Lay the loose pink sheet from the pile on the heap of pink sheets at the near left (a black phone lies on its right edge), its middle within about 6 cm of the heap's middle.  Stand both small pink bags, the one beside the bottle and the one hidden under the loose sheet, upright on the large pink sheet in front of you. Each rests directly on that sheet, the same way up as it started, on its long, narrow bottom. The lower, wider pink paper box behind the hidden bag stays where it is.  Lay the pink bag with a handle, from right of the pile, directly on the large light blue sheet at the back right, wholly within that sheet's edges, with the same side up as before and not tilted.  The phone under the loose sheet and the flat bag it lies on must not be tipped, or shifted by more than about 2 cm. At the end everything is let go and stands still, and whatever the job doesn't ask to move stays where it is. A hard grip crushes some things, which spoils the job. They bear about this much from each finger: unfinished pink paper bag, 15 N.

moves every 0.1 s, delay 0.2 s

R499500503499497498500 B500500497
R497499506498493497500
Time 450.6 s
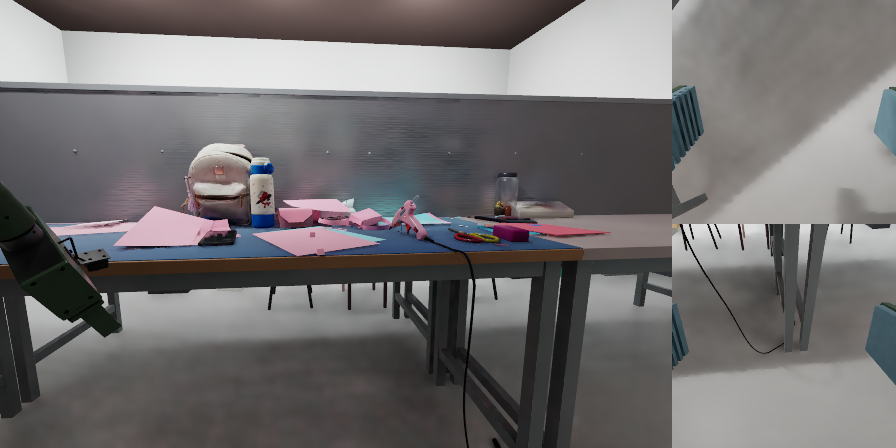C508 R618555287500537593600501499086e690567225 L409553358499582557577537448086e350551319 E500508

R494499513496487495500
R492499518494482493500
R490500521493479492500
R489500522493477491500
R490500523493477491500
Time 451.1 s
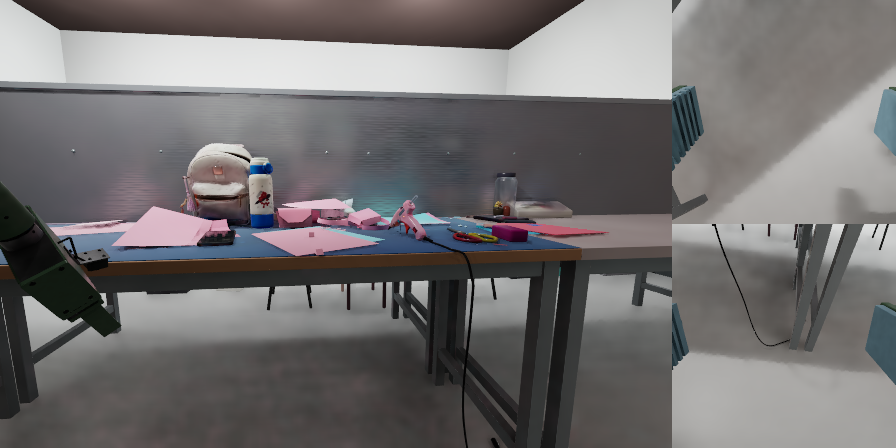C508 R615554293485544589597489522086e691572230 L409553358499582557577537448086e350550319 E500508

R491500523492477491500
R491500523492477491500
R491501523492478490500
R492500523492478490500
R492499524492478490500
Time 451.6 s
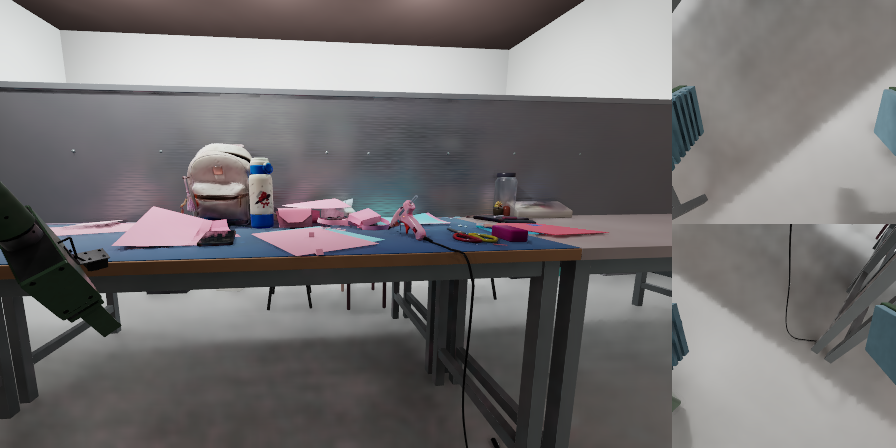C508 R610554305459560569573477564086e690568229 L409553358499582557577537448086e350551319 E500508

R491501524492478490500
R492500524492477490500
R492502524491477490500
R492500524492478489500
R491501523492478489500
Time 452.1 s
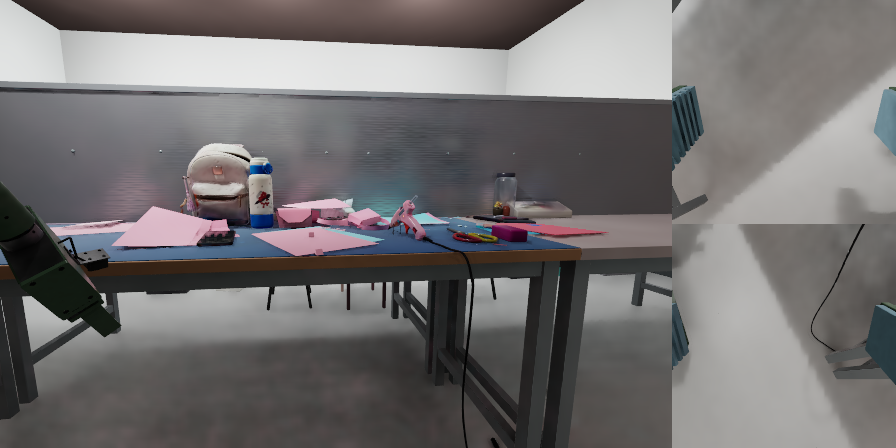C508 R605554318448577537532477592086e685536231 L409553358499582557577537448086e350551319 E500508

R491500524492478490500
R491500525493478490500
R491500525493478489500
R492500522493479490500
R492500520494481491500e468488552
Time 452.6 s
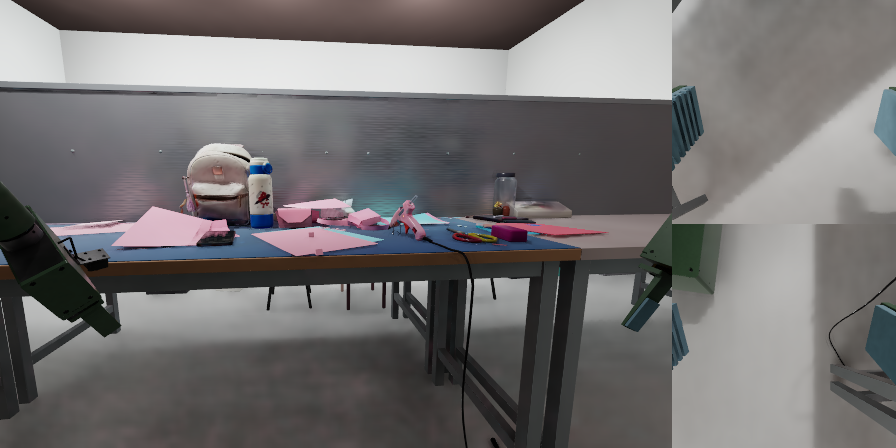C508 R601553330456590504485488598086e671512257 L409553358499582557577537448086e350551319 E500508

R494500514496487493500e478496538
R497500511497493496500
R499500506498497499500
hold
hold
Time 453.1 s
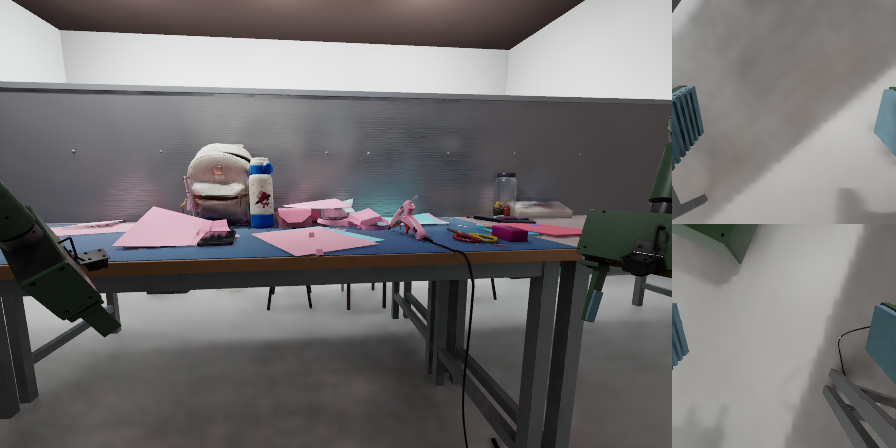C508 R597553338469594486459500591086e658506277 L409553358499582557577537448086e350550319 E500508

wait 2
R500493500e500492500 L500493500e500493500
R500486500e499485500 L500485500e500486500
R500483500e502482501 L500483500e500483501
R500481500e502480501 L500482500e499481501
R500482501e501481501 L500482500e500482500
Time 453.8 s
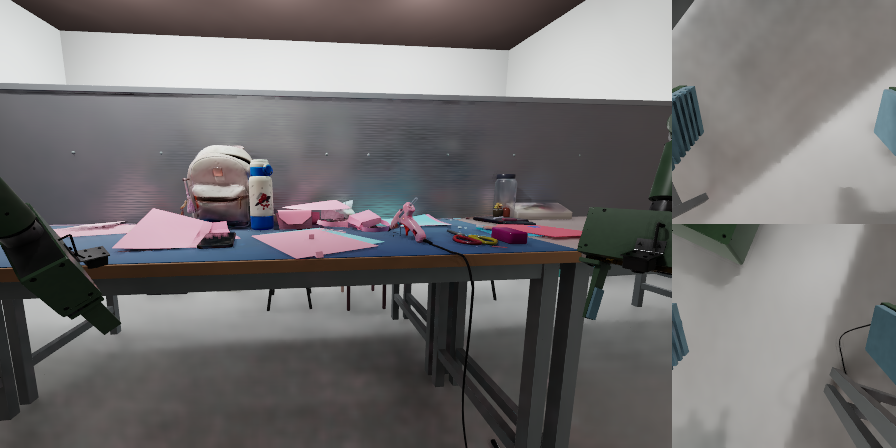C508 R598551338469594486459500591086e657504278 L409551358499582557577537448086e350549319 E500508

R500484501e502481502 L500483500e500483501
R501482500e503479501 L500482500e499481501
R500482500e501481501 L500482500e500482500
R499483500e503481502 L500483500e500483501
R500482500e503479501 L500482500e499481501
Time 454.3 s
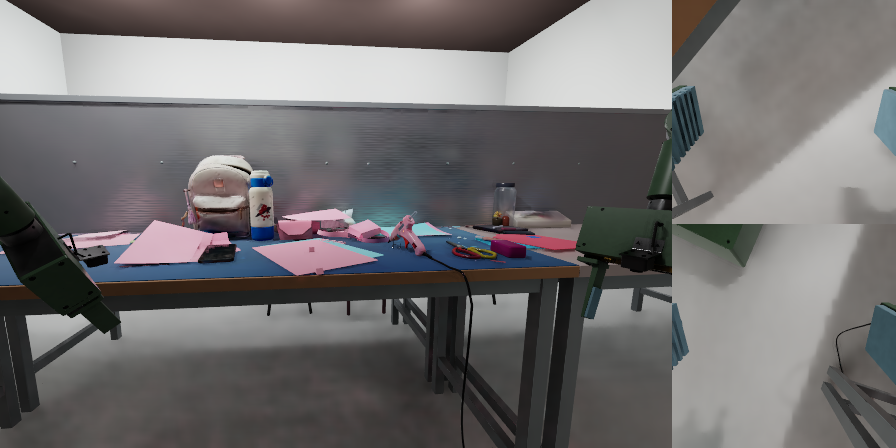C508 R597548340469594486458500591086e657501280 L408547358499582557577537448086e350545319 E500508

R501482500e502480501 L500483500e499482500
R500483500e503480502 L500484500e499483501
R500482501e503478502 L500482500e500481502
R499482501e502480502 L500482500e500482501
R500482500e501481501 L500482500e500482500
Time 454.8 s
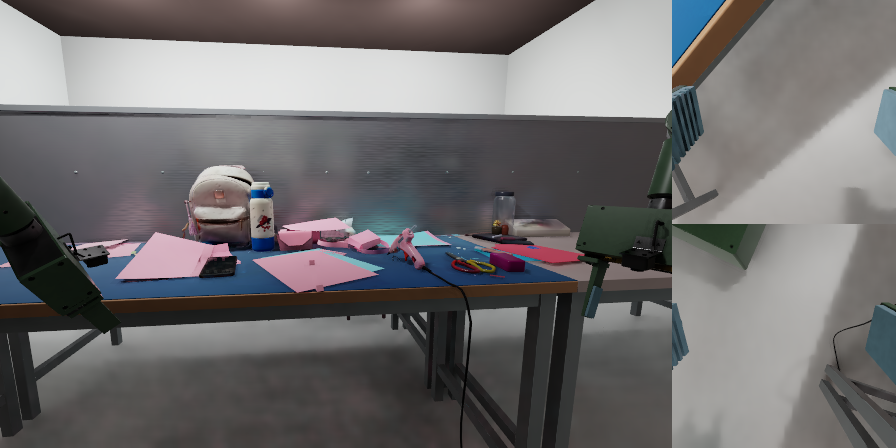C508 R596550344469594485458500591086e656503284 L408550361499582557577537449086e349548322 E500508

R500483500e502481501 L500483500e499483501
R500481500e503479501 L500482500e499481501
R500481500e501481501 L500482500e500482500
R500484501e503481502 L500483500e500483501
R500482501e503479501 L500482500e499482501
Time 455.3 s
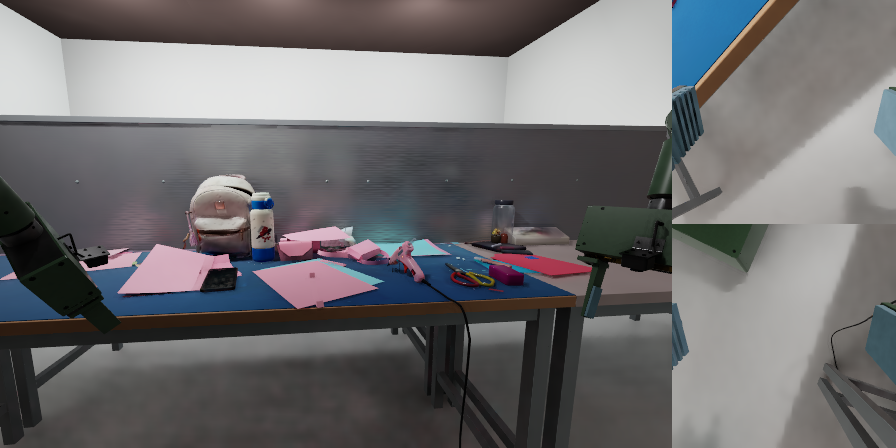C508 R597548340469594485457500591086e657501280 L408547356498582557578537449086e350545317 E500508

R500482500e502480501 L500482500e499482500
R500484500e504480501 L500483500e499483501
R501481501e504479501 L500482500e499482501
R500481500e502480501 L500482500e499482501
R500482500e501481501 L499482500e500482500
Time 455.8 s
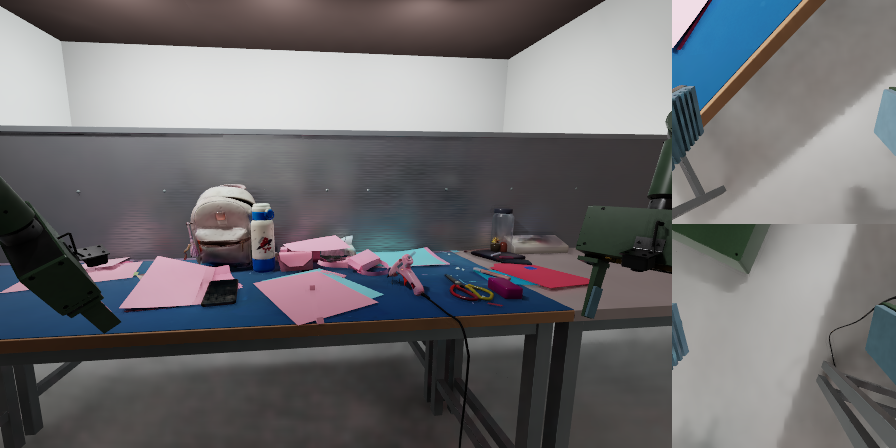C508 R599548340469594486458500591086e658502280 L410548359499582557577537448086e352546320 E500508

R500484500e503481501 L499483500e499483501
R500482500e503480501 L500482500e500481501
R500482501e501481501 L500482500e500482501
R500483501e503480502 L500483500e500483501
R500482500e503479501 L500482500e499481501
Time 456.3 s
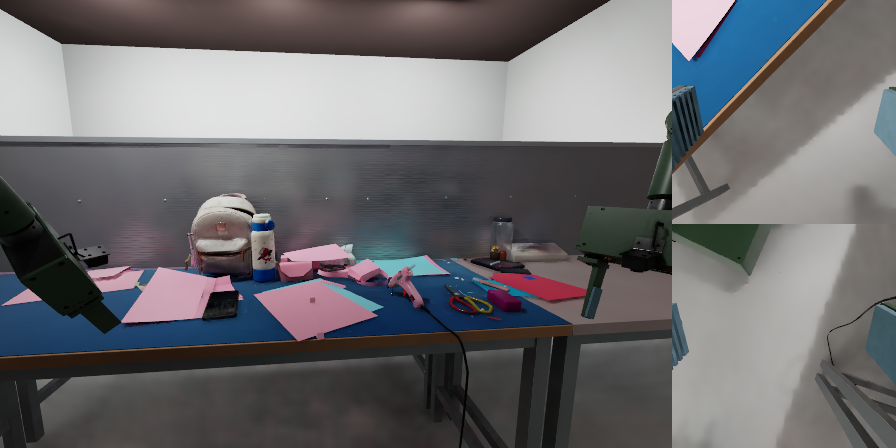C508 R596546335469594485458500591086e656499275 L407545352499582557578537449086e349543312 E500508

R500482500e502480501 L500482500e499482500
R500484500e504480502 L500484500e499483501
R500482500e504479501 L500482500e499481501
R500481501e502480501 L500482500e500481501
R501482501e501481501 L500482500e500482501
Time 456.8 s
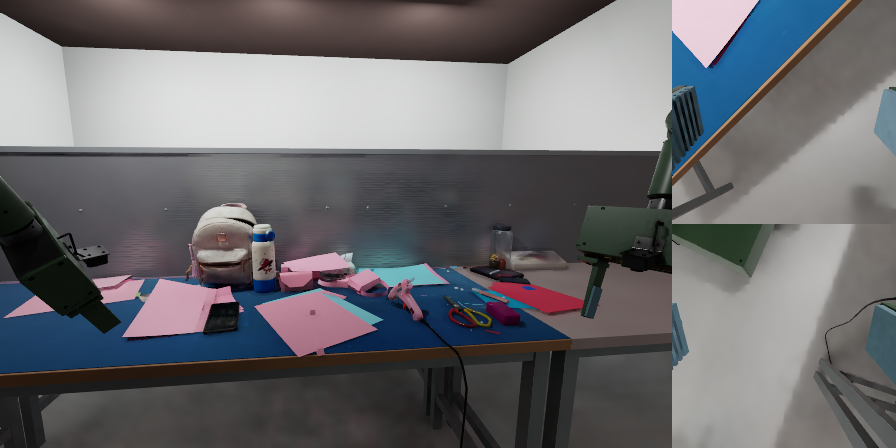C508 R597547339469594485457500591086e657500279 L408547356499582557577537448086e350545317 E500508

R500484500e503481501 L500483500e500483501
R500481500e503479501 L500482500e499481501
R500481500e501481501 L500482500e500482500
R500484500e503481501 L500483500e500483501
R500487500e503484501 L500487500e499486501
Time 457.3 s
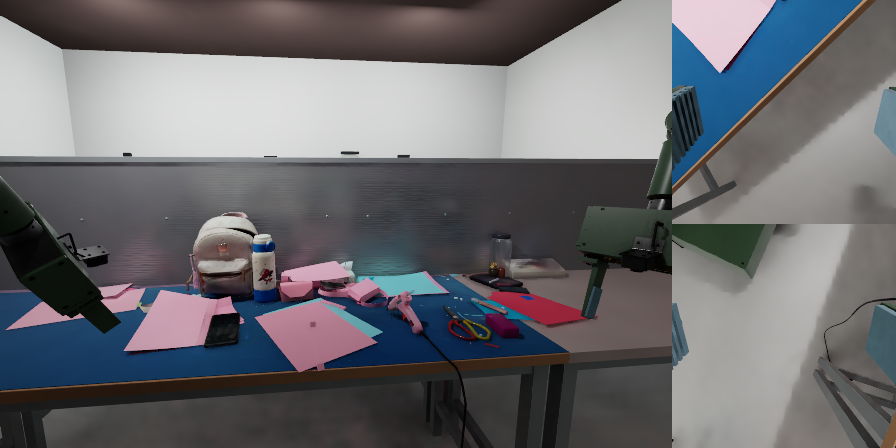C507 R597547343469594486459500591086e657500283 L409546361499582557577537448086e350544322 E500508

R500493500e502492501 L500494500e499493500
Re502497501 Le500499501
Re502497501 Le500500501
Re502497501 Le500499501
Re502497501 Le499499501
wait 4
E500633
E500633
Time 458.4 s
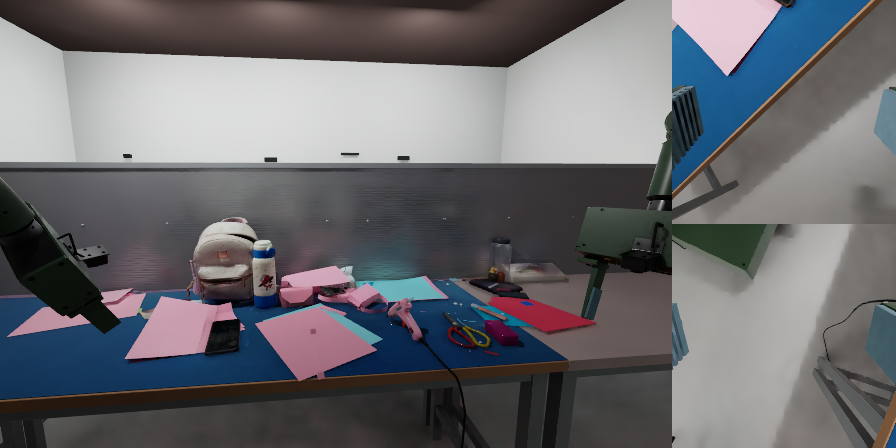C508 R594547340469594485458500591086e654500281 L405546358499582558577537449086e347544318 E500510

E500587
E500523
hold
hold
B505502500
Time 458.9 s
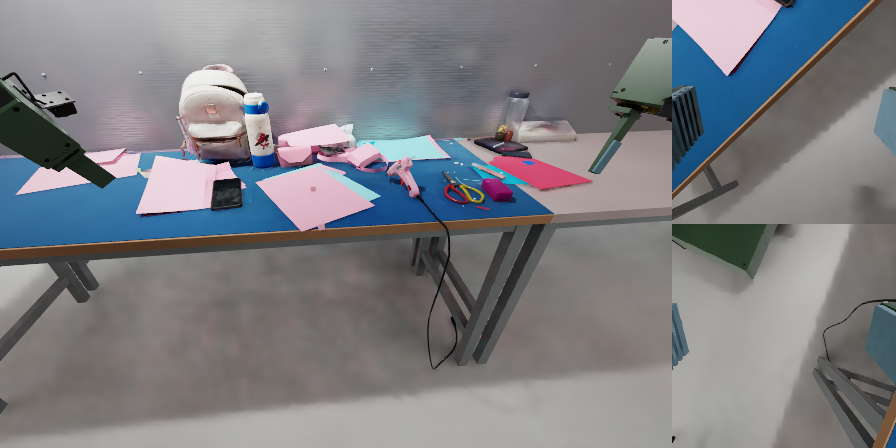C534 R596544332469594485457500590086e656496273 L407543349498582558577537449086e349541309 E500534

B509503500
B514505500
B517506500
B518507500
B518507500
B518507500
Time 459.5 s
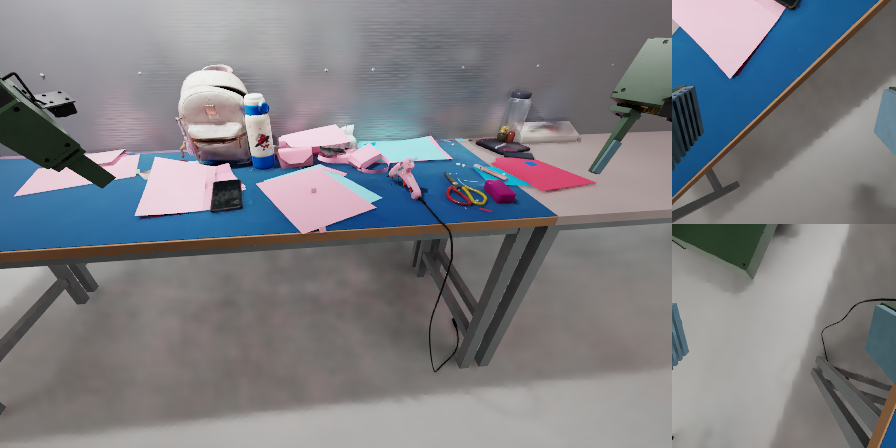C535 R598540331469594485458500591086e658493271 L410539349499582558577537449086e352537309 E500534

B518507500
B518507500
B518507500
B518507500
B519507500
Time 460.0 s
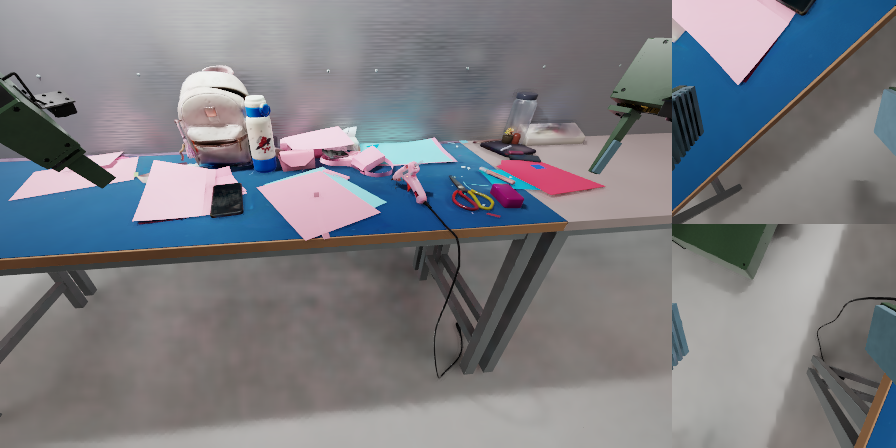C534 R598543336469594486458500591086e658496276 L409542355499582558577537448086e351540316 E500534

B519507500
B519507500
B518507500
B518507500
B518507500
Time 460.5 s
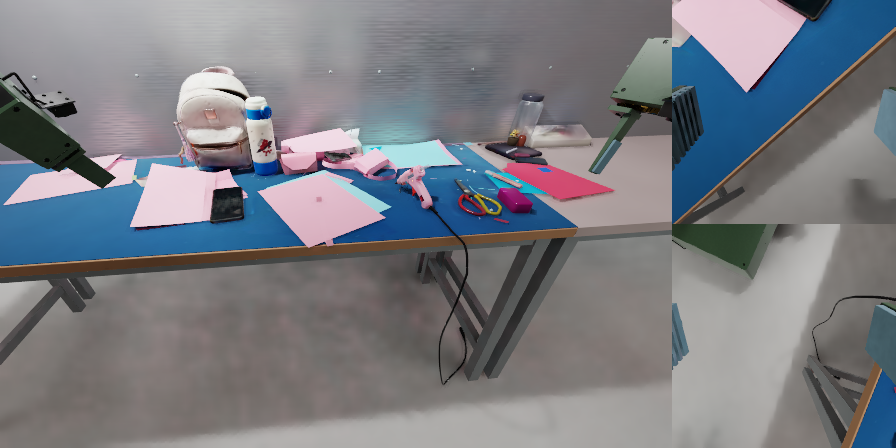C535 R595544334469594485458500591086e655497275 L406543352499582558577537449086e348541312 E500534

B518507500
B518507500
B518507500
B518507500
B519507500
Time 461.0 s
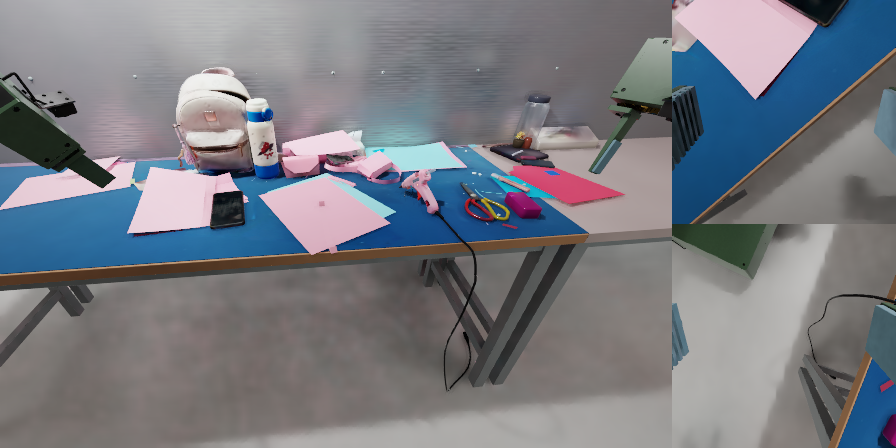C535 R597542340469594486458500591086e657494281 L409541359499582558577537448086e350539319 E500534

B519507500
B519507500
B518507500
B518507500
B518507500
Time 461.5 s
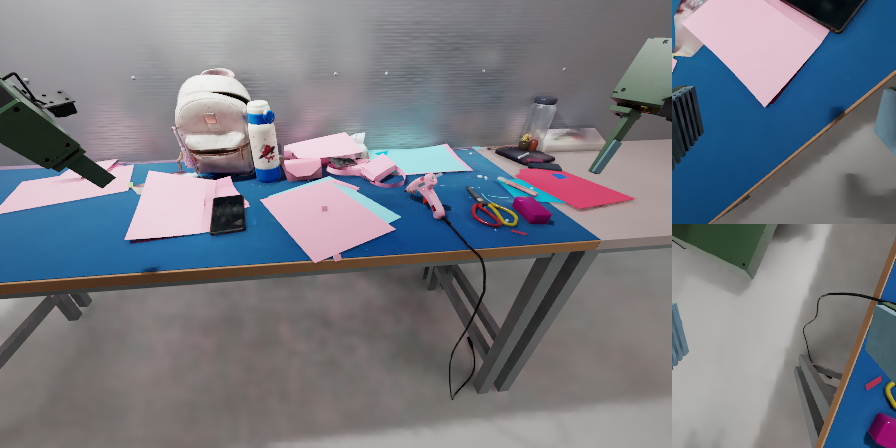C535 R599543336469594485458500591086e659496276 L410542353499582558577537449086e352540314 E500534

B518507500
B518507500
B518507500
B518507500
B519507500
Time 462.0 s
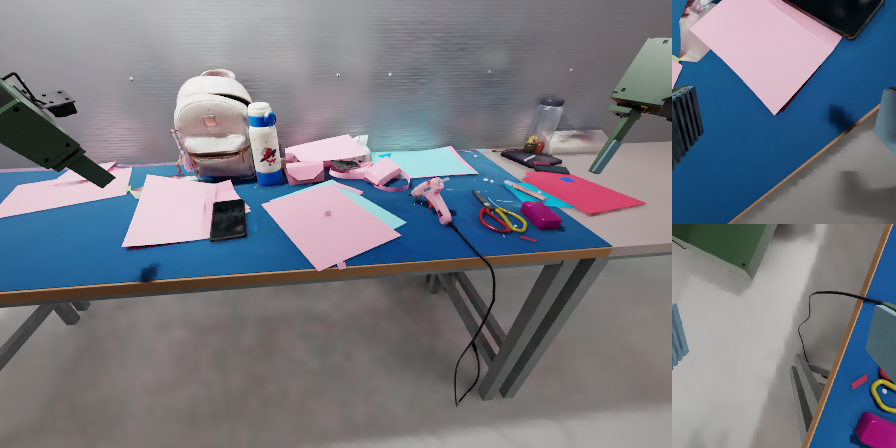C534 R594545340470594485455500590086e656497283 L405544353497582557579537451086e348542312 E500534

B519507500
B519507500
B518507500
B518507500
B518506500
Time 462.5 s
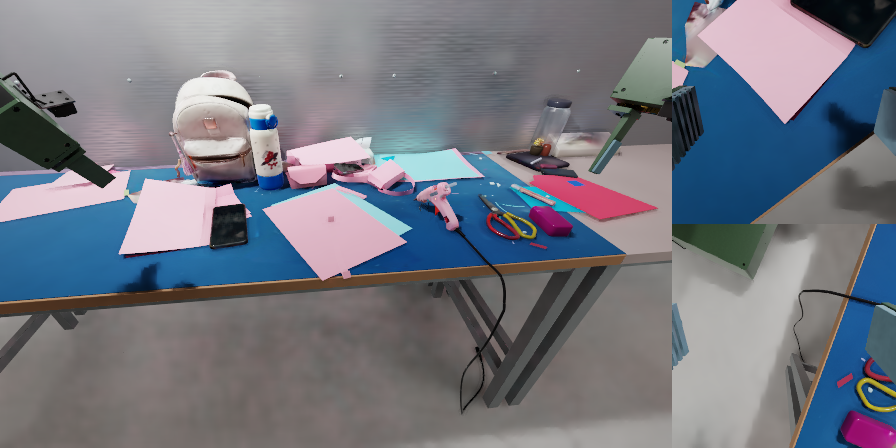C534 R595544335469594486458500591086e655497276 L407543354499582558577537448086e348541315 E500534

B518506500
B518507500
B518507500
B519507500
B519507500
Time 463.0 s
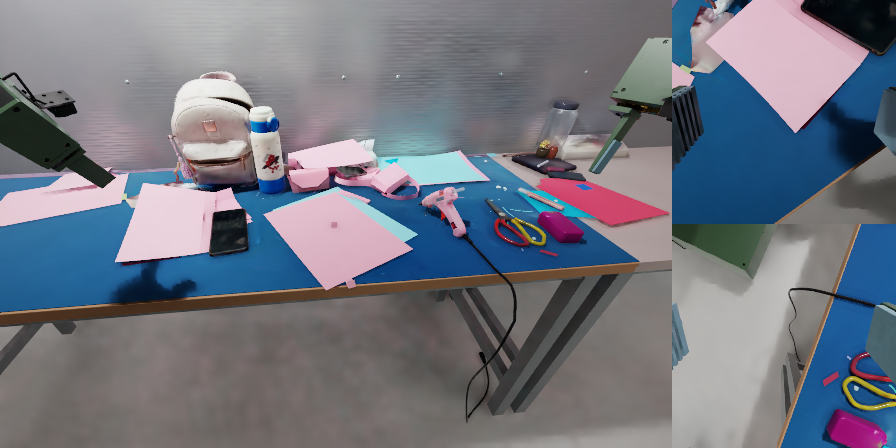C535 R599543335469594485457500590086e659496276 L410542352498582558577537449086e352540312 E500534

B519507500
B518507500
B518507500
B518507500
B518507500
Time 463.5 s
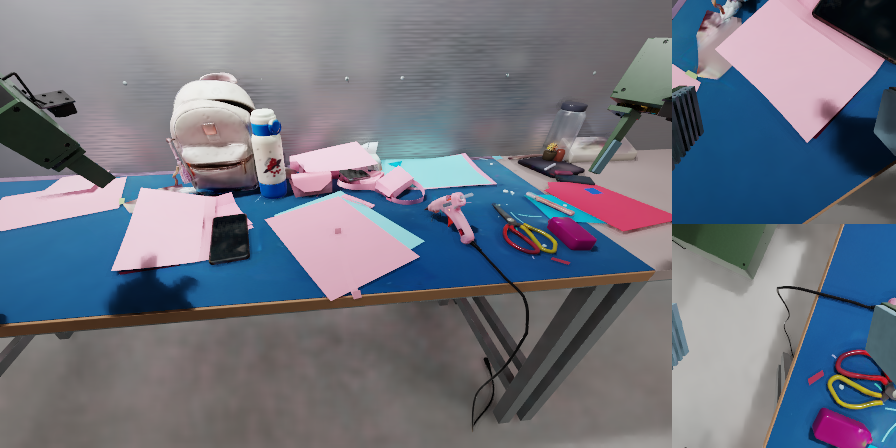C534 R592539337469594485458500591086e653492278 L404538355499582558577537449086e346537315 E500534

B518507500
B518507500
B518507500
B519507500
B519507500
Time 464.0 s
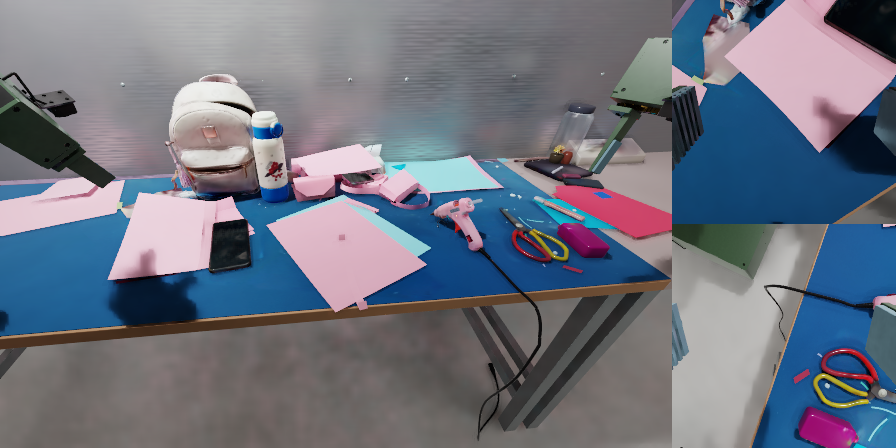C534 R597544336469594485457500590086e658497277 L408543353498582558577537449086e350541313 E500534

B519507500
B518507500
B518507500
B518507500
B518507500
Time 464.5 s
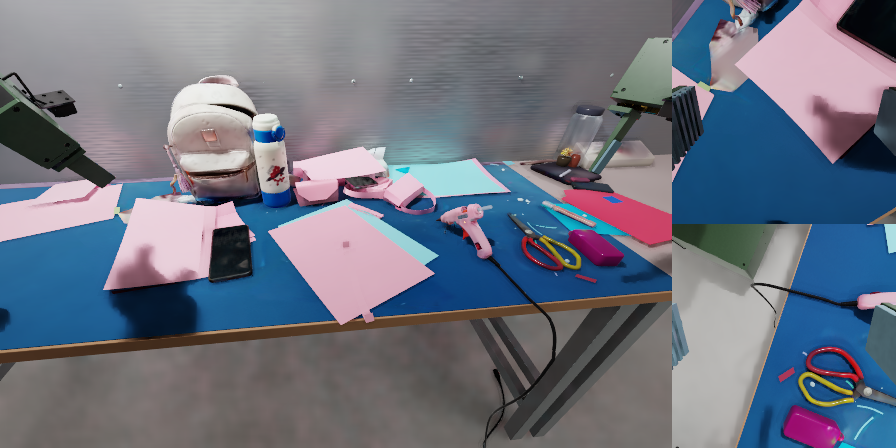C535 R596538335469594485458500591086e657491276 L408537352499582558577537449086e350535312 E500534

B518507500
B518507500
B518507500
B519507500
B519507500
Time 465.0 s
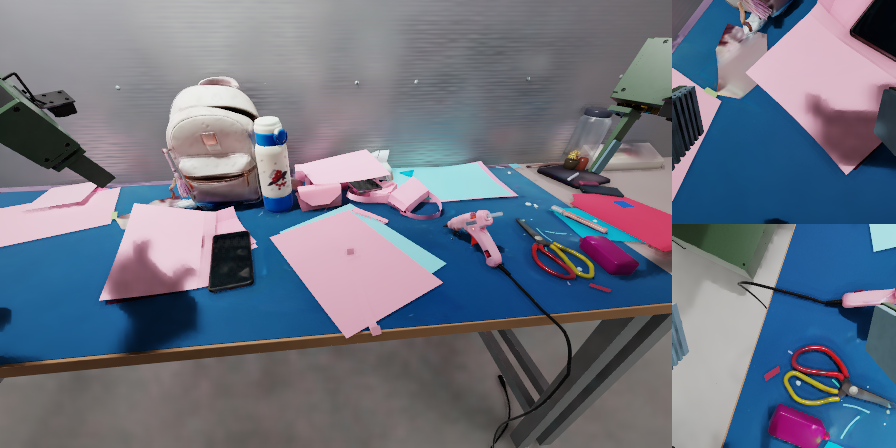C534 R597543334469594485458500591086e658496275 L409542352499582558577537448086e351540313 E500534

B519507500
B518507500
B518507500
B518506500
B518506500
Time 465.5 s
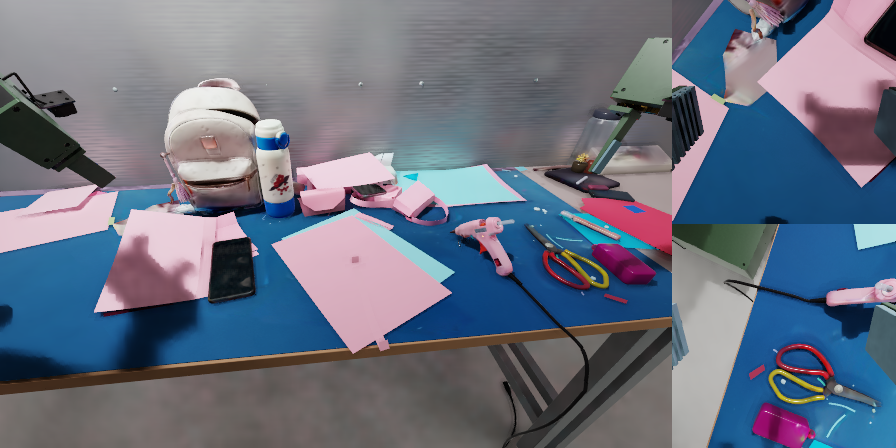C535 R594543335469594486459500591086e654495275 L405542354499582558577537448086e347540315 E500534

B518507500
B518507500
B519507500
B519507500
B519507500
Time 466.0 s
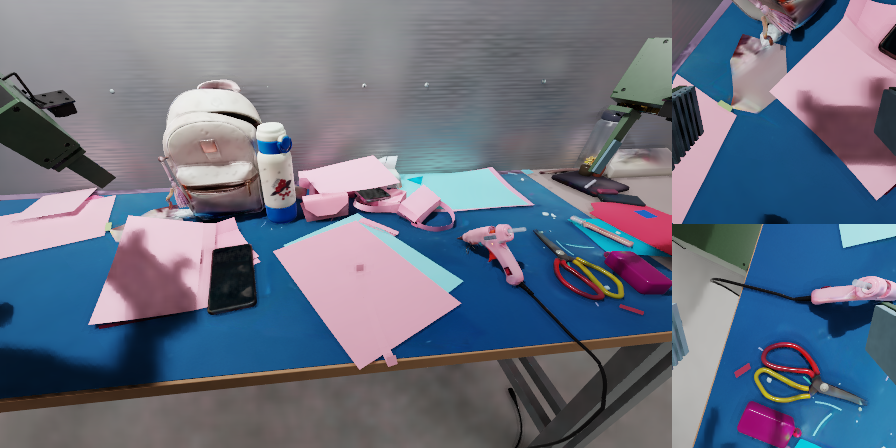C535 R594541332469594485458500591086e655494273 L406540350499582558577537449086e348538310 E500534

B514505500
B509504500
hold
hold
hold
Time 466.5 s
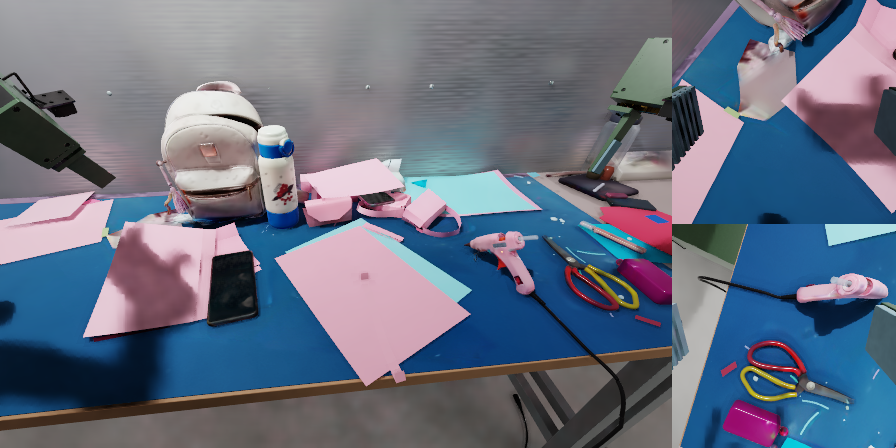C536 R596544332469594486458500591086e656497273 L408543351499582558577537448086e350541312 E500534

hold
L507501500501501502500
L514503500502502503500
L527505499505503506500e507481499
L537508498507504508500e513472500
L548510498509506511500
L557510498511507513500
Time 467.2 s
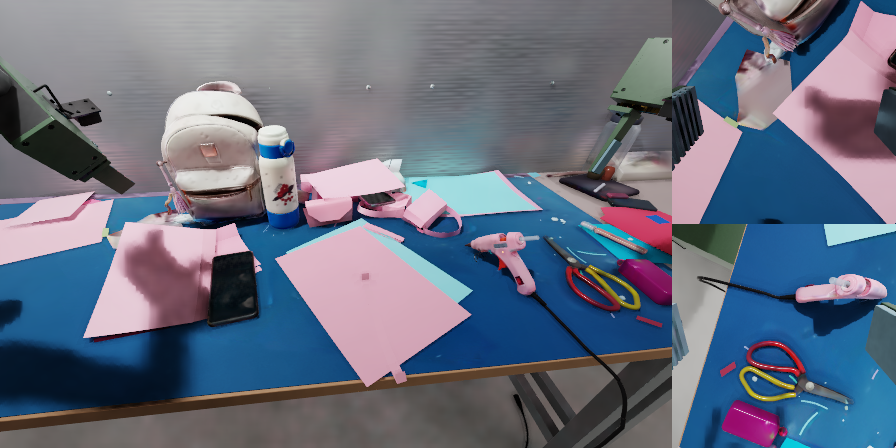C536 R596544332469594486458500591086e656497273 L416545351496579562573545448086e354536314 E500534

L560512498510507514500e552464512
L561512497510507514500e555460507
L560512498511507514500
L561512499512508514500
L561513502512508515500e570474499
